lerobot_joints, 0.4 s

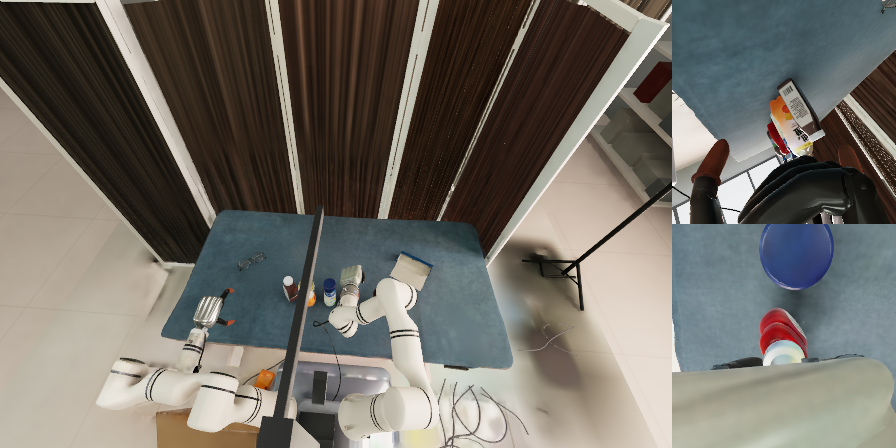R joints 99 -85 14 -100 31 81 -73, 451 -94 164, -1 0 -100, 100 5 -1, 38, tips -3 100 117, -14 131 138, -22 88 97, -31 92 71, -55 89 70. L joints -6 -66 -3 -92 88 84 7, 340 373 167, 41 -71 -57, 88 15 46, 100, tips 28 65 139, 35 157 145, 43 80 90, 57 86 78, 70 89 63. Camera -99 -56 1264, 62 3 -78, 6 -100 0
{"right_j1.pos": 99.0, "right_j2.pos": -85.3, "right_j3.pos": 13.9, "right_j4.pos": -100.3, "right_j5.pos": 31.0, "right_j6.pos": 81.0, "right_j7.pos": -73.3, "right_grip.pos": 37, "right_thumb_x.pos": -2.7, "right_thumb_y.pos": 99.8, "right_thumb_z.pos": 116.6, "right_index_x.pos": -14.2, "right_index_y.pos": 131.2, "right_index_z.pos": 137.8, "right_middle_x.pos": -22.3, "right_middle_y.pos": 88.1, "right_middle_z.pos": 97.4, "right_ring_x.pos": -30.7, "right_ring_y.pos": 91.9, "right_ring_z.pos": 71.3, "right_little_x.pos": -54.6, "right_little_y.pos": 88.7, "right_little_z.pos": 70.4, "left_j1.pos": -6.3, "left_j2.pos": -66.3, "left_j3.pos": -2.7, "left_j4.pos": -92.2, "left_j5.pos": 88.2, "left_j6.pos": 84.5, "left_j7.pos": 7.3, "left_grip.pos": 100, "left_thumb_x.pos": 28.1, "left_thumb_y.pos": 65.3, "left_thumb_z.pos": 139.3, "left_index_x.pos": 35.5, "left_index_y.pos": 157.1, "left_index_z.pos": 144.8, "left_middle_x.pos": 43.2, "left_middle_y.pos": 80.2, "left_middle_z.pos": 89.8, "left_ring_x.pos": 57.4, "left_ring_y.pos": 85.6, "left_ring_z.pos": 78.3, "left_little_x.pos": 69.5, "left_little_y.pos": 89.1, "left_little_z.pos": 62.7}

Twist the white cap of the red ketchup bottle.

{"right_j1.pos": 112.6, "right_j2.pos": -104.3, "right_j3.pos": 26.4, "right_j4.pos": -55.2, "right_j5.pos": 56.5, "right_j6.pos": 95.3, "right_j7.pos": -83.1, "right_grip.pos": 0, "right_thumb_x.pos": -2.7, "right_thumb_y.pos": 99.7, "right_thumb_z.pos": 116.8, "right_index_x.pos": -14.2, "right_index_y.pos": 131.1, "right_index_z.pos": 137.8, "right_middle_x.pos": -22.3, "right_middle_y.pos": 88.1, "right_middle_z.pos": 97.4, "right_ring_x.pos": -30.7, "right_ring_y.pos": 91.9, "right_ring_z.pos": 71.3, "right_little_x.pos": -54.6, "right_little_y.pos": 88.7, "right_little_z.pos": 70.4, "left_j1.pos": -6.3, "left_j2.pos": -66.3, "left_j3.pos": -2.7, "left_j4.pos": -92.2, "left_j5.pos": 88.2, "left_j6.pos": 84.5, "left_j7.pos": 7.3, "left_grip.pos": 100, "left_thumb_x.pos": 28.1, "left_thumb_y.pos": 65.4, "left_thumb_z.pos": 139.3, "left_index_x.pos": 35.5, "left_index_y.pos": 157.2, "left_index_z.pos": 144.8, "left_middle_x.pos": 43.2, "left_middle_y.pos": 80.2, "left_middle_z.pos": 89.8, "left_ring_x.pos": 57.4, "left_ring_y.pos": 85.6, "left_ring_z.pos": 78.3, "left_little_x.pos": 69.5, "left_little_y.pos": 89.1, "left_little_z.pos": 62.7}
